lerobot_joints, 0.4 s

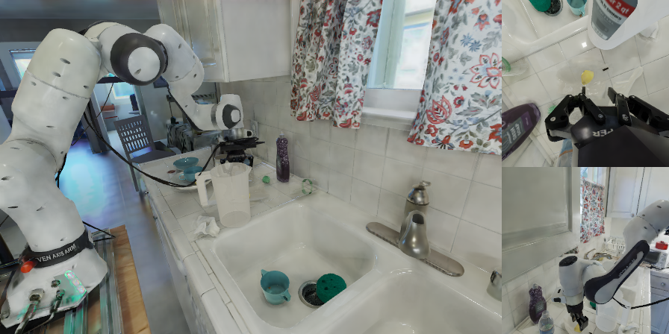R joints -12 36 32 -105 -31 128 -28, 594 167 84, -5 -11 -99, -91 41 0, 57. Camera 171 -684 532, 46 80 -39, 85 -52 -8
{"j1.pos": -11.6, "j2.pos": 36.5, "j3.pos": 31.9, "j4.pos": -104.8, "j5.pos": -30.9, "j6.pos": 128.2, "j7.pos": -27.9, "grip.pos": 65}

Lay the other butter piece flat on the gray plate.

{"j1.pos": -9.7, "j2.pos": 38.9, "j3.pos": 30.0, "j4.pos": -100.1, "j5.pos": -30.1, "j6.pos": 123.9, "j7.pos": -25.0, "grip.pos": 65}
